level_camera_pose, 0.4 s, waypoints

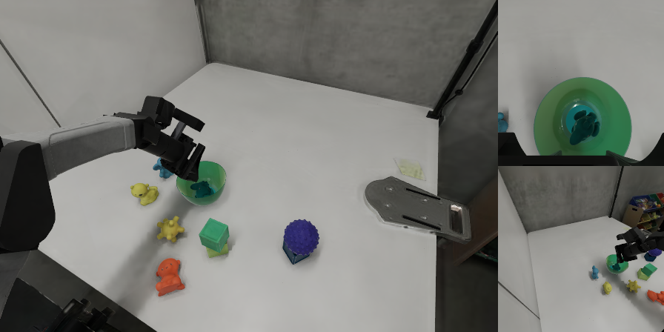R -190 537 487, 39 82 41, 76 -4 -65, 52. Camera 668, -2 72 69, 100 3 0
R453634372539582541576496435052

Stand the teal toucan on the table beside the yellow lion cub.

R454640371538584538576495435052
